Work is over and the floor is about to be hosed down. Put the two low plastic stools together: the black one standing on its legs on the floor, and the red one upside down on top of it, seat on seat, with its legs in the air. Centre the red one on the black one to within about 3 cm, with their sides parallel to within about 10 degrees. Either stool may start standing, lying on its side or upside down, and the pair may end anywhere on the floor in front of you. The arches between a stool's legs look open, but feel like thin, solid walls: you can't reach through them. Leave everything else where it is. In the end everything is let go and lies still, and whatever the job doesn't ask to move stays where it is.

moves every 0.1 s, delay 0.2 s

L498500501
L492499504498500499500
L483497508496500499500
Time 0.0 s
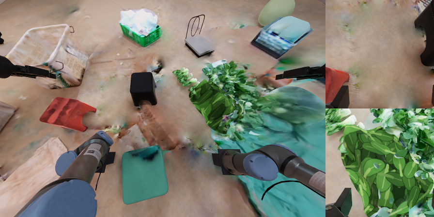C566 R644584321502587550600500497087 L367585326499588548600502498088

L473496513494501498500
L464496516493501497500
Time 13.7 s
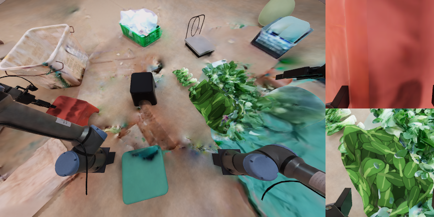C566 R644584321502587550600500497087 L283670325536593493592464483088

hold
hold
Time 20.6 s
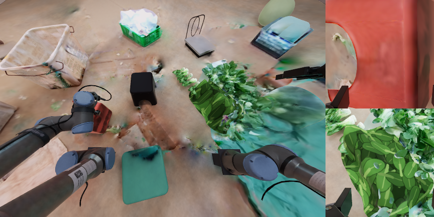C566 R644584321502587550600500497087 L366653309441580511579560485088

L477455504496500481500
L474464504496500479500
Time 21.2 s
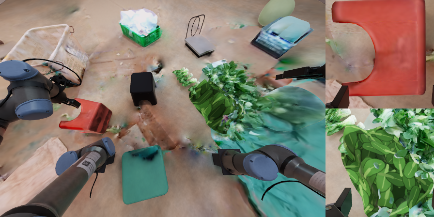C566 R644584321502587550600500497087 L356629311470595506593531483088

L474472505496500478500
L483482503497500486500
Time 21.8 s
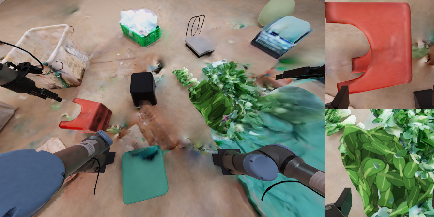C566 R644584321502587550600500497087 L346617313499600501598501482088

hold
L499502500499500499500
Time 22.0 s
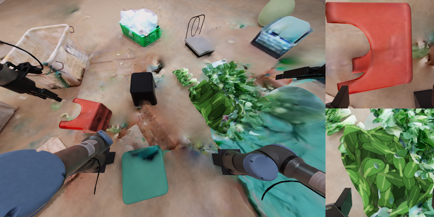C566 R644584321502587550600500497087 L346617313499600501598502482088

L496504502497500497500
L491507504494501492500
L485509506492502488500
L480513508491502484500
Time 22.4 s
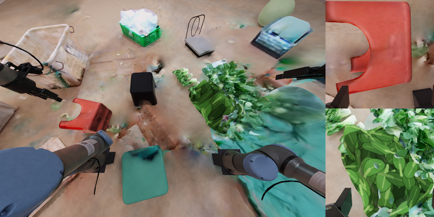C566 R644584321502587550600500497087 L346618313501600498598499481088

L477517509490501480500
L473521510489501477500
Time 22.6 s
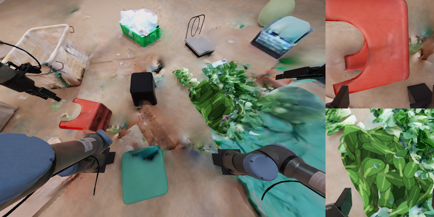C566 R644584321502587550600500497087 L342621315512599491597487480088

L469524509489501473500
L466526509490501471500
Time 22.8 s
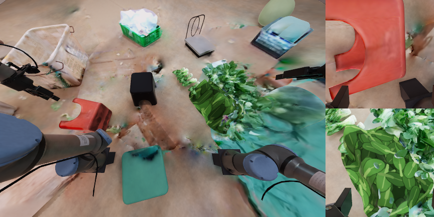C566 R644584321502587550600500497087 L337624316526595485594472481088

L464528508491499469500
L462531507492498468500
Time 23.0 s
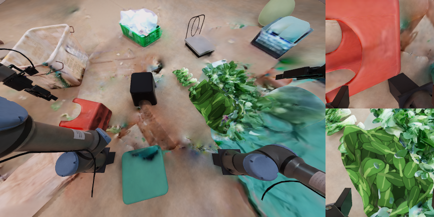C566 R644584321502587550600500497087 L333628318538590479589459483088

L461534505494496467500
L461535503496495467500
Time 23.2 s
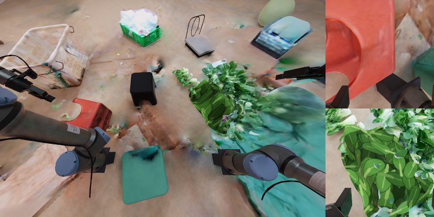C566 R644584321502587550600500497087 L326633319555580475580441486088

L462535501497494468500
L464535500498493470500
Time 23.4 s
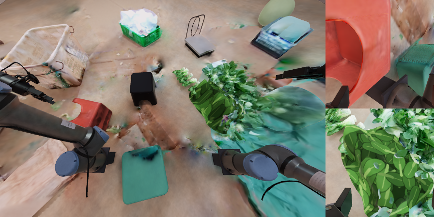C566 R644584321502587550600500497087 L319639320571566474566425490088

L467534499499492472500
L470532498500492475500
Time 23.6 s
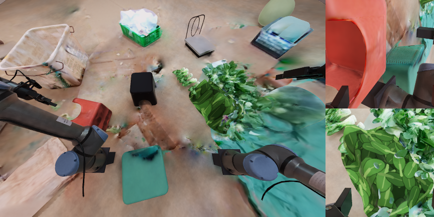C566 R644584321502587550600500497087 L311647320586545476546411495088

L474529497500493479500
L479524497500493483500
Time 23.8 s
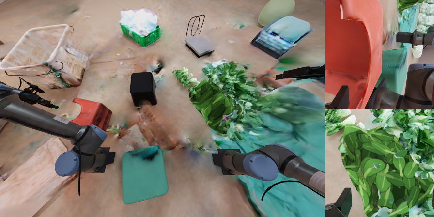C566 R644584321502587550600500497087 L307652320592534480534406497088

L485519497500495487500
L490512498501496492500
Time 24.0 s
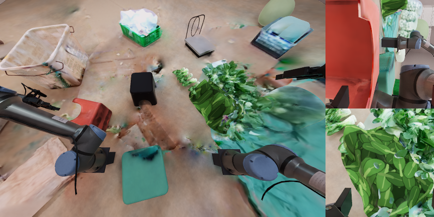C566 R644584321502587550600500497087 L302657319596522484522402498088

L496505499501499496500
hold
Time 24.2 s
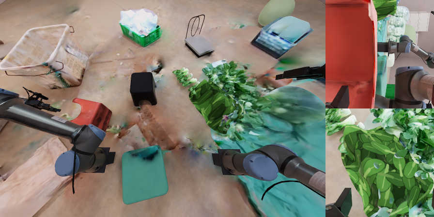C566 R644584321502587550600500497087 L300660319598514487514401499088

hold
hold
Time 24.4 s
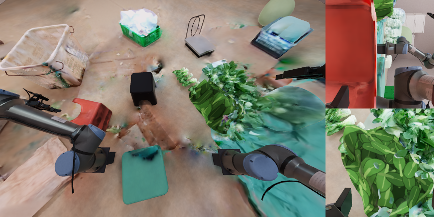C566 R644584321502587550600500497087 L299661319599512488512401498088

hold
L506503500
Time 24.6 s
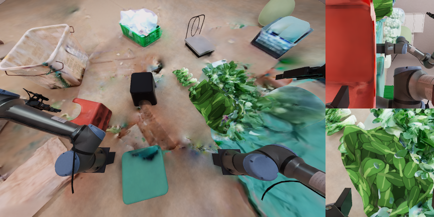C566 R644584321502587550600500497087 L299661319599512488512401498088

L523510498
L546517495
L562520492500499501500
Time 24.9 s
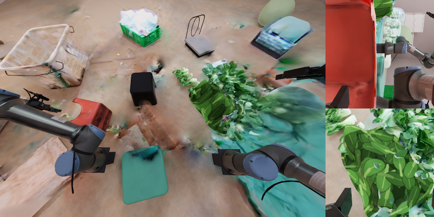C566 R644584321502587550600500497087 L300662319599512488512401498088

L563518491
L547513493
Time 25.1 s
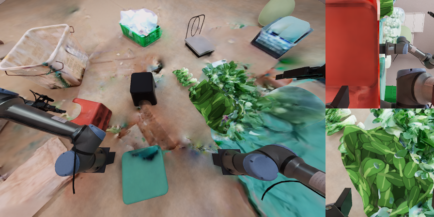C566 R644584321502587550600500497087 L309665317599512488512401498088

L523505497
L505501499
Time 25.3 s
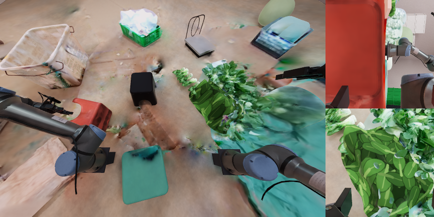C566 R644584321502587550600500497087 L321668316599512488512401499088

hold
hold
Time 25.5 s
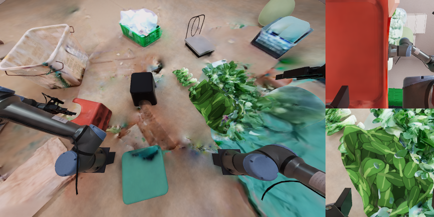C566 R644584321502587550600500497087 L324669315599512488512401499088

hold
L500499500500500500460
L500499500500500500460
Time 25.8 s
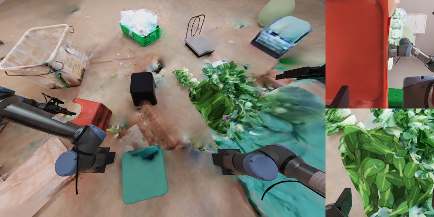C566 R644584321502587550600500497087 L324669315599512488512401499088

L500498500500500500460
L500498500500500500460
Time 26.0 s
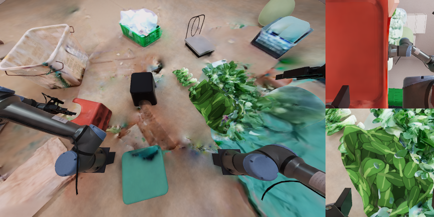C566 R644584321502587550600500497087 L324669315599512488512401499078

L500498500500500500460
L500499500500500500460
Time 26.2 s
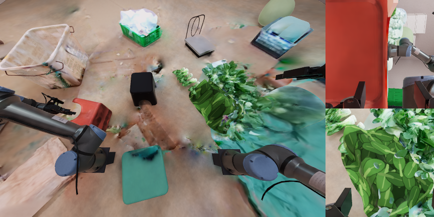C566 R644584321502587550600500497087 L324669315599512488512401498050

L500499500500500500470
L500499500500500500485
